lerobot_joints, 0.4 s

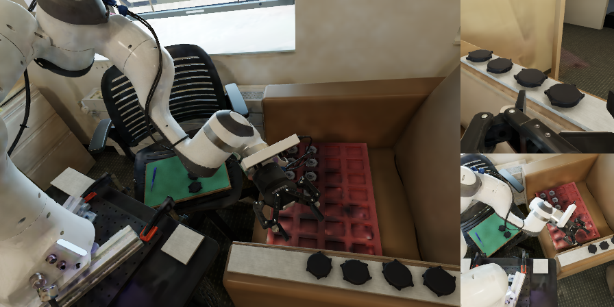R joints 25 80 -50 -119 -28 143 -40, 292 -447 0, -52 -83 -22, -85 53 1, 85. Camera 21 -546 545, 52 48 -71, 52 -83 -19
{"j1.pos": 25.4, "j2.pos": 79.8, "j3.pos": -49.6, "j4.pos": -118.9, "j5.pos": -27.8, "j6.pos": 143.1, "j7.pos": -39.6, "grip.pos": 97}

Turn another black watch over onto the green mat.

{"j1.pos": 23.8, "j2.pos": 78.8, "j3.pos": -49.3, "j4.pos": -119.3, "j5.pos": -28.5, "j6.pos": 142.1, "j7.pos": -38.6, "grip.pos": 96}
